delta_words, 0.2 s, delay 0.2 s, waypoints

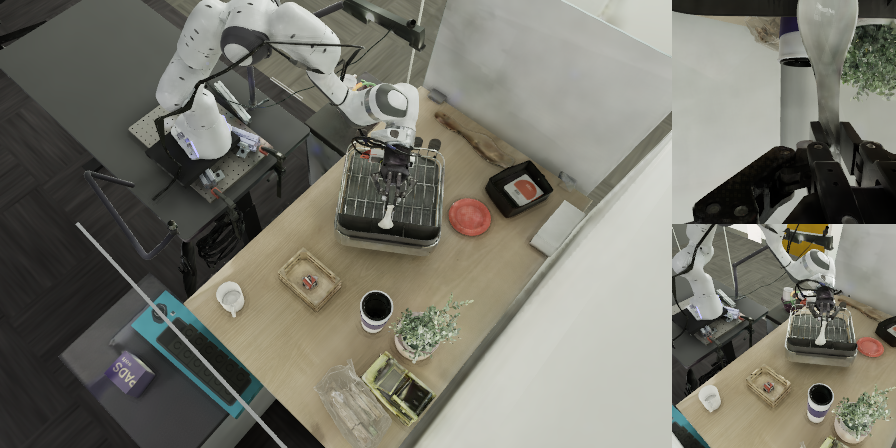R 155 1223 662, -15 30 -94, 99 2 -15, 17. Camera 1687, 0 90 45, 100 -1 0

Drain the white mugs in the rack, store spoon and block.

R right 7 down 44 near 3 tipaway 0 close 17
